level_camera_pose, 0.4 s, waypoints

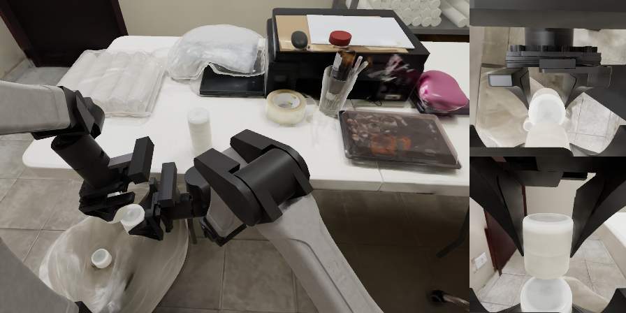R -234 566 310, -99 6 -9, -9 0 100, 51. L -269 497 308, 23 97 -1, 10 -3 -99, 52. Camera 514, -1 74 67, 100 1 0
R442641327401506491491500600051 L433624327523597499510497401052

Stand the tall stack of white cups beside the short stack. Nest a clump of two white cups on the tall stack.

R442643327401508492492502600048 L435625327523597499509497400047
